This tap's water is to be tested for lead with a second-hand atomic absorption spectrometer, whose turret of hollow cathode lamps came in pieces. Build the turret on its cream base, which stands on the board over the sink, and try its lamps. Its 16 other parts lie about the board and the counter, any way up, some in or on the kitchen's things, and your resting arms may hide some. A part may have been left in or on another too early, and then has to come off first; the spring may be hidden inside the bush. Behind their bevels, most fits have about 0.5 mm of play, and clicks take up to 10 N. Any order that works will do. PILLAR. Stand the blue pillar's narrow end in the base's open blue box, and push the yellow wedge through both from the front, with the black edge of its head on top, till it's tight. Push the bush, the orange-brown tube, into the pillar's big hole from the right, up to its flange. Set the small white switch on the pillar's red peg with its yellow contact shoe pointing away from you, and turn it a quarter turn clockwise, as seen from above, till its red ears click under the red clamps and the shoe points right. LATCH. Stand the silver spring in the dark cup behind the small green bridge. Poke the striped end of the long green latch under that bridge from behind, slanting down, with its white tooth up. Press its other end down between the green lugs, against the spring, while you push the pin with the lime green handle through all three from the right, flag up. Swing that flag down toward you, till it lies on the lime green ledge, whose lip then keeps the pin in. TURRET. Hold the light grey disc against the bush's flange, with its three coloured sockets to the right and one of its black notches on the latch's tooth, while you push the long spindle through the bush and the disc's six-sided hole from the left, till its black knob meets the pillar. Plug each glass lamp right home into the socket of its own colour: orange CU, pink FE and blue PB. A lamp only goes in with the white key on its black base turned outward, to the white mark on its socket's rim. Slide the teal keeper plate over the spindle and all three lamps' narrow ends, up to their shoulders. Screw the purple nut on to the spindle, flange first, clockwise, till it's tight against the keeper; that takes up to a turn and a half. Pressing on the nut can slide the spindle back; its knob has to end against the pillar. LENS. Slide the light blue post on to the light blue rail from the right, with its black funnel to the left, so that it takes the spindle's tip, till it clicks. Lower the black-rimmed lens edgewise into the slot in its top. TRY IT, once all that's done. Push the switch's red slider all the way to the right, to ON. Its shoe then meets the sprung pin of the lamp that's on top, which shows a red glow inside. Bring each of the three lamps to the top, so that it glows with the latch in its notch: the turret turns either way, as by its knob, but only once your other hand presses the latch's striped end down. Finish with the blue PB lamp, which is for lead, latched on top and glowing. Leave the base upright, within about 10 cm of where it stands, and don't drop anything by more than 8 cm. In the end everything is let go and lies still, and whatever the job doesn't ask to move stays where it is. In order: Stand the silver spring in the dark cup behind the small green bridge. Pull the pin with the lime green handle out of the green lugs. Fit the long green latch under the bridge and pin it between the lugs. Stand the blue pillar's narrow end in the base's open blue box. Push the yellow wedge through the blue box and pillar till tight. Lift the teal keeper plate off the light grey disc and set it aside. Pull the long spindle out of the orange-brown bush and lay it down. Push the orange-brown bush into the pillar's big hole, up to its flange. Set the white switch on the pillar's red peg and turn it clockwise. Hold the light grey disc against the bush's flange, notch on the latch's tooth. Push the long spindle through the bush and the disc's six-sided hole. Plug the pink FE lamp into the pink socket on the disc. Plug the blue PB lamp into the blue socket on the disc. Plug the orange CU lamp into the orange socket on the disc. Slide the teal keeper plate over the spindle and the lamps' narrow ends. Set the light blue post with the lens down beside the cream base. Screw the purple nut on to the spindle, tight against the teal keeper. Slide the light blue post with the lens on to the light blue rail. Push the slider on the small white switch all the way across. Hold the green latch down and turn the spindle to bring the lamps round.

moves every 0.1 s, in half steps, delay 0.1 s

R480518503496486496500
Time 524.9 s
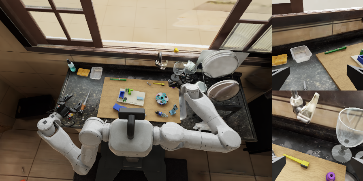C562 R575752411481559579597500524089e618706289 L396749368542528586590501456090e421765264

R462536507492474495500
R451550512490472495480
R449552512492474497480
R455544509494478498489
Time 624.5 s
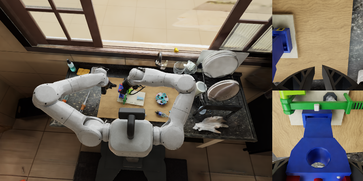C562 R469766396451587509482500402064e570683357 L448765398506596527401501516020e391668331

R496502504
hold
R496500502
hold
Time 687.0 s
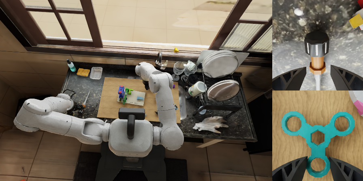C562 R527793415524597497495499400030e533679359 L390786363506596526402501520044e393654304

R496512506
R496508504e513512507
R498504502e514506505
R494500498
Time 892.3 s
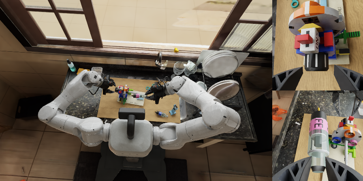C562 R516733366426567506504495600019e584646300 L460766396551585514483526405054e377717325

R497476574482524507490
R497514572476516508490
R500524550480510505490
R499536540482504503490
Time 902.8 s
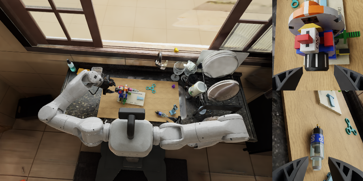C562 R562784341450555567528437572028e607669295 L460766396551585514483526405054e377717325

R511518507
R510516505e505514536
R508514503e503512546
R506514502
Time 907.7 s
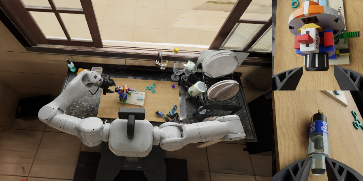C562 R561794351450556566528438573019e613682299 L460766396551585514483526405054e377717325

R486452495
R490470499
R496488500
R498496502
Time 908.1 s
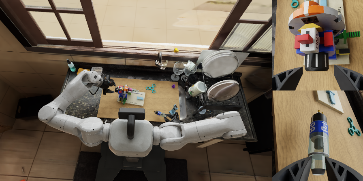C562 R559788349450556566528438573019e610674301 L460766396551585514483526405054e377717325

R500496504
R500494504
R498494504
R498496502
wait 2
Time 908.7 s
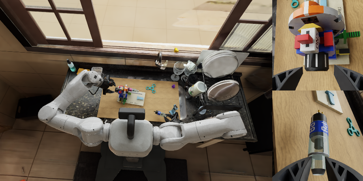C562 R558787350450555566528438573019e609674301 L460766396551585514483526405054e377717325

hold
R500492502504500498490e496494506
R498472502510498495490e486478523
R490452499514494495490e471462544
R480442497516490495490e460456559
R472446496514488497490e460464561
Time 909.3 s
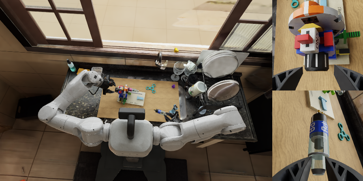C562 R557780351450550570525431568019e606669306 L460766396551585514483526405054e377717325

R476464496508490499490e471478544
R488488495e487492521
R498500498
R500500498
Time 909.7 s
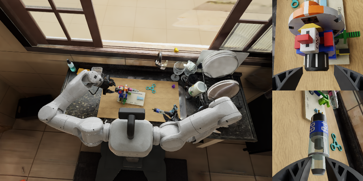C562 R554774350447547570521427565019e601665313 L460766396551585514483526405054e377717325

hold
hold
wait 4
R475504518508498497490
R450508536514494495490
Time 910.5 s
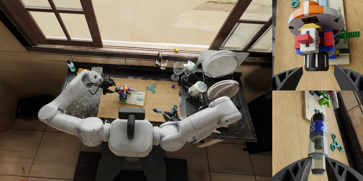C562 R553774351447547571520426564019e602666313 L460766396551585514483526405054e377717325

R435506543516494499490
R456500527512496499490
R456500527508498499490
R446506536510498495490
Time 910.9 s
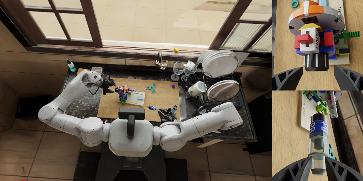C562 R544775357444541572516420558019e608675310 L460766396551585514483526405054e377717325

R437502545512498497490
R458498527506498500490
R458498529508498499490
R446504536510498497490
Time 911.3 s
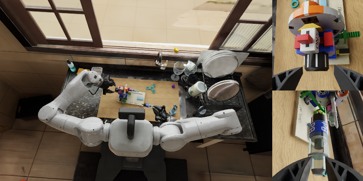C562 R534777364443538573513416553019e614687306 L460766396551585514483526405054e377717325

R437500545512498499490
R462500533508500501490
R467498536510500501490
R455506539512498497490
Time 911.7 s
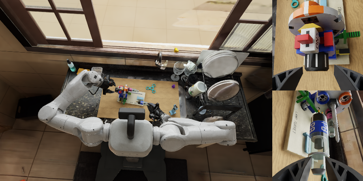C562 R524778370442534574510413548019e617707297 L460766396551585514483526405054e377717325

R457500545512502501490
R467498538510502501490
R470500530508500499490
R476500524506500502490
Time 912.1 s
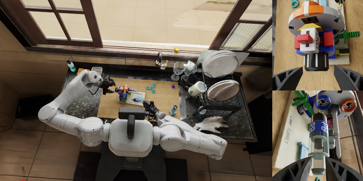C562 R515779377441530575507409542019e613731284 L460766396551585514483526405054e377717325

R479500520
R485502517504500500490
R487500515
R489500513
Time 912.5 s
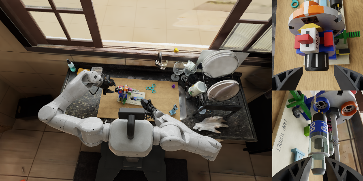C562 R511779380441528576507408539019e609740283 L460766396551585514483526405054e377717325

R491500511502500500490
R491502513504500498490
R491502511
R495500508
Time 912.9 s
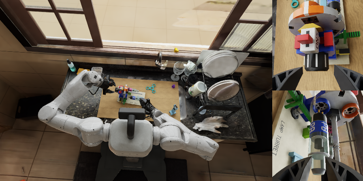C562 R509779382441527576506407537019e607743284 L460766396551585514483526405054e377717325

R498500506
R500502504
hold
hold
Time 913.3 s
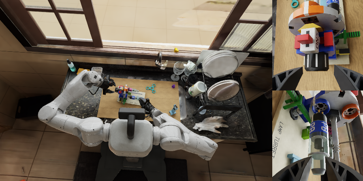C562 R508779382441527576506407537019e606745284 L460766396551585514483526405054e377717325

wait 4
R492498505500502502490
R482498507
R478496506
R478498504
R478498504
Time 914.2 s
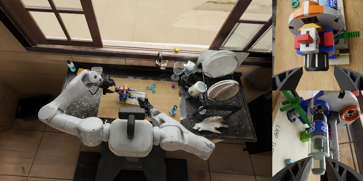C562 R506779384441526577507407537019e604749285 L460766396551585514483526405054e377717325

R480498501
R486498501
R488498501
R484498501500500502490
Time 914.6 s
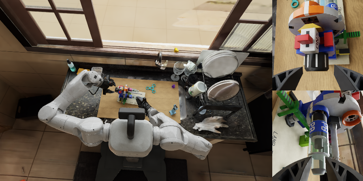C562 R503779384442526577507407537019e601752286 L460766396551585514483526405054e377717325

R482498499
R486498499500498502490
R488496497
R490496497
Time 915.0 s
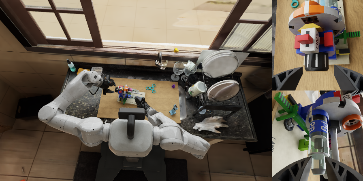C562 R500779385441526577508407537019e600754287 L460766396551585514483526405054e377717325

R494496496
R494496496
R494496496
R494496496
R494496496
R494496496
R494496496
R494496496
R494496496
R494496496
R494496496
R494496496
R492496497
R490498499
R490498499
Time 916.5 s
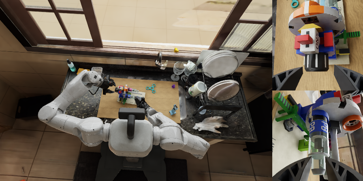C562 R500779385442526577507407537019e599754287 L460766396551585514483526405054e377717325

R490496497
R490496495
R490496495
R490496495
R490496495
R490496495
R490496495
R490496495
R490496495
R490496495
R490496495
R490496495
R494498496
R500502500500500500490
R498502500502500500514
R498500498500500500511
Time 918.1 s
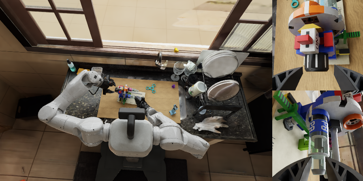C562 R500779385442526577507407536019e599755287 L460766396551585514483526405054e377717325

R498500498500500502508
hold
hold
hold
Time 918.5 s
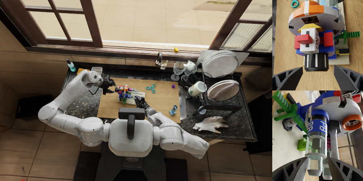C562 R500779385442525578508407536028e599755287 L460766396551585514483526405054e377717325

R511496485
R518492475
R520492472
R513496485
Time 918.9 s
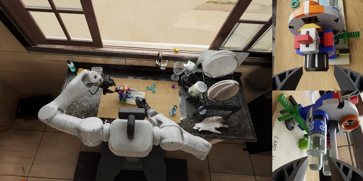C562 R502778382442525577508407536028e602752285 L460766396551585514483526405054e377717325

R511496489
R511494487
R511494485
R509496487
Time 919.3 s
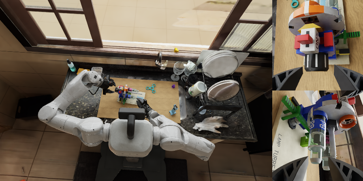C562 R504777379442525577508407536028e604748284 L460766396551585514483526405054e377717325

R509496489
R509496489
R509496489
R506496494
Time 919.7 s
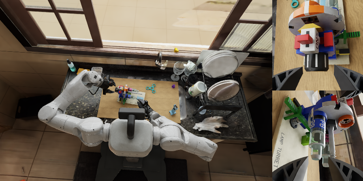C562 R506777377442525577508407536028e606744283 L460766396551585514483526405054e377717325

hold
hold
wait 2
R502502500498500500500e502496502
R508506501496498498500e506490506
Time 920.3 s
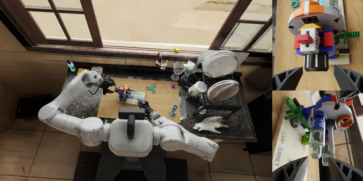C562 R506776376442526577508407537028e607743283 L460766396551585514483526405054e377717325

R514512505492498497500e511482509
R521518507488498497500e515476513
R527520508484496497500e519468517
R533522510482496495500e521460519
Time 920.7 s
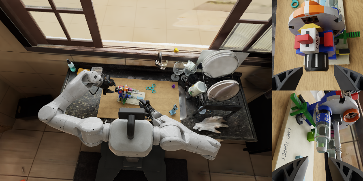C562 R509779377441532574507411544028e610739285 L460766396551585514483526405054e377717325

R539518513480496495500e522454523
R541514513478496496500e524446522
R545506515478498496500e522440525
R543498513478498498500e520434525
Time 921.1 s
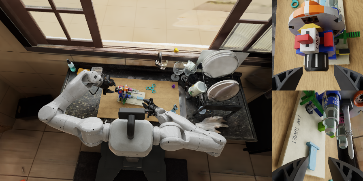C562 R516783378440545566504419559028e614729289 L460766396551585514483526405054e377717325

R543488515478498500500e518430525
R541478515478498500500e514426523
R535468514480498499500e510424521
R527458514482498501500e505424520
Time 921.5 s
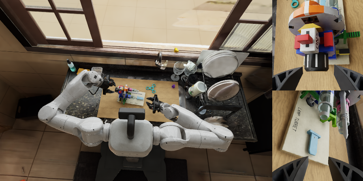C562 R524780380438555556505431573028e617715294 L460766396551585514483526405054e377717325

R521454511480498503500e501424516
R515444511482498505500e497424516
R507442508486498505500e493424515
R503440508488500507500e491430511
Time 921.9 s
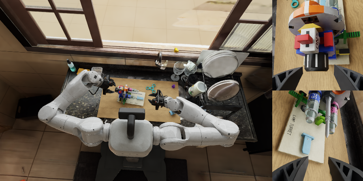C562 R526770381435559547507443582028e617700297 L460766396551585514483526405054e377717325

R496438506488498507500e489436509
R492440507490498507500e486442507
R488444505492498507500e486448505
R488452501494498504500e486456503
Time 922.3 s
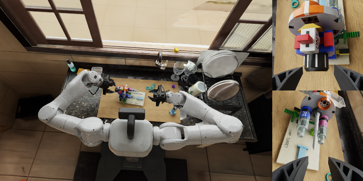C562 R525758382430559541510451587028e615688299 L460766396551585514483526405054e377717325

R490460501496498502500e488464501
R492470501498498502500e490474501
R496482502e494484500
R500492502e498494500
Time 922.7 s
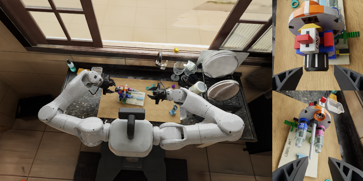C562 R522751382429558539510454588028e613681299 L460766396551585514483526405054e377717325

R500496502
hold
hold
hold
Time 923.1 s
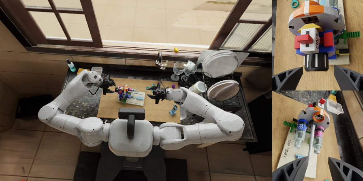C562 R522751382428558539510454588028e613681299 L460766396551585514483526405054e377717324

hold
L492502501498498500500e498496496
L468510504496490500500e493488486
L431520513492480501500e486474469
L393530516486470499500e481464455
L359532518486460497500e480458439
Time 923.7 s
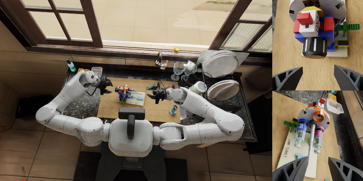C562 R522751382429558539510454588028e613681299 L451769397551585514492521403054e375714320

L327530516487448493500e480456423
L302526506489438489500e484460411
L281524492493430486500e489466401
L269524470497424484500e496474394
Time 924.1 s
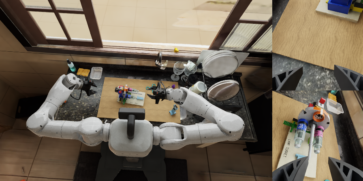C562 R522751382429558539510454588028e613681299 L417775399550583525529511405054e372706305

L268522450501420484500e504486391
L279522432505420484500e513496395
L297526416507426483500e517506403
L325530406507432485500e520512416
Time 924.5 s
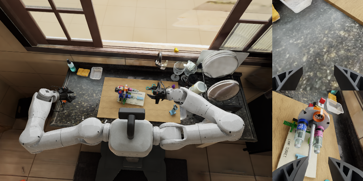C562 R522751382429558539510454588028e613681299 L373781388540576551575505434054e373703285

L361530410507442487500e521514430
L402526423507458489500e518514447
L442516452504474494500e512510469
L477506482502488498500e505504488
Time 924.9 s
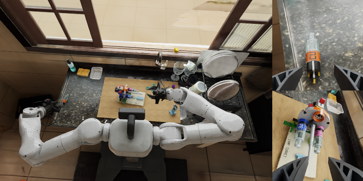C562 R522751382429558539510454588028e613681299 L348786372525571566594500465054e376705272

L494500498
hold
hold
hold
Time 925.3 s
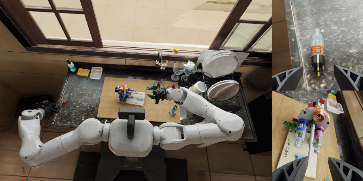C562 R522751382429558539510454588028e613681299 L346787371523571567595500468054e377706271

L502508506500500500496
L505516516
L510520521
L510518523500498500500
L510518521
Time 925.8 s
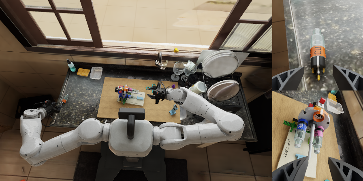C562 R522751382429558539510454588028e613681299 L347790373522571567595500468051e376707273

L512516521
L509512515
L505510514
L505512514
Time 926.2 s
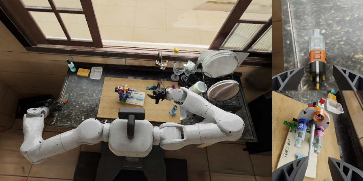C562 R522751382429558539510454588028e613681299 L348793376522571567595500469051e375707276

L505512514
L505510512
L503510512
L505508512
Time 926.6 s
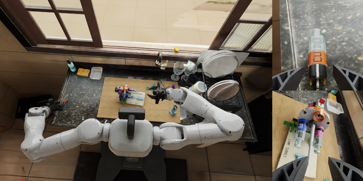C562 R522751382429558539510454588028e613681299 L349795379522571567595500469051e374708278

L503508512
L503506510
L503506508
L503506508
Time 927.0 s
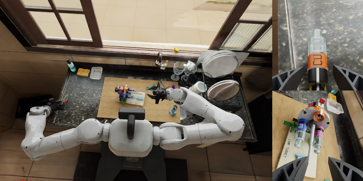C562 R522751382429558539510454588028e613681299 L350797380522571567595500469051e374708280

L503504508
L503504508
L502504506
L502504506
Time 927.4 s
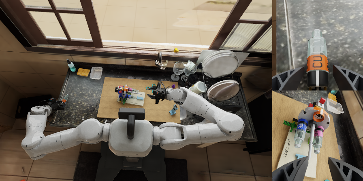C562 R522751382429558539510454588028e613681299 L350798381522571567595500469051e374708282

L503504508
L501504508
L503504508
L502504506
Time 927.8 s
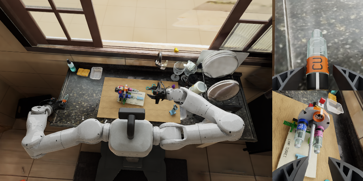C562 R522751382429558539510454588028e613681299 L350799382522571567595500469051e373708283

L503504508
L503506508
L503504508
L500502504500500500460
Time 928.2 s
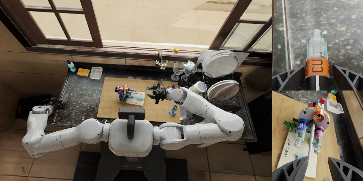C562 R522751382429558539510454588028e613681299 L351800383522571567595500469051e373708284

L500500502500500500460
L500500502500500500463
L500500502502500500472
L500500502502500500472
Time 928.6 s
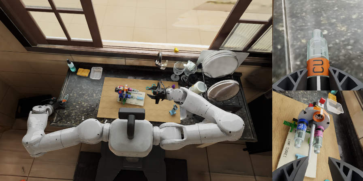C562 R522751382429558539510454588028e613681299 L351800383522571567595500469029e373709284

L500500500500500500472
hold
hold
hold
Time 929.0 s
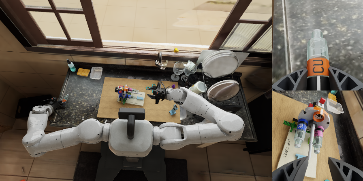C562 R522751382429558539510454588028e613680300 L351800384522571567595500469029e373709284

hold
R490494501494498502500 L500492500
R480488503488498505500 L500486500
R476486508488498503500 L500480500
R476488506490498503500 L500482498
R480490505492498503500 L500484498
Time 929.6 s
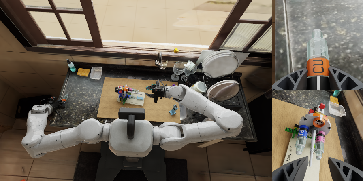C562 R518748383426559533511461592028e612679303 L351797384522571567595500469029e373708283

R486494503494498500500 L500490498
R486494503494498500510 L500492498
R484492501494498500510 L502492498
R486492503496498500506 L502492498
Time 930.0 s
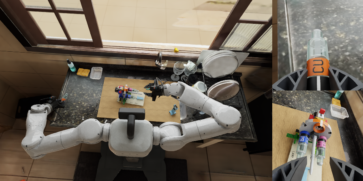C562 R515746383425559530510466594035e610676308 L351795384522571567595500469029e373708282

R488494503496498500500 L500492498
R488496503 L500494496
R488496503496498500500 L500494498
R490496503 L500496496
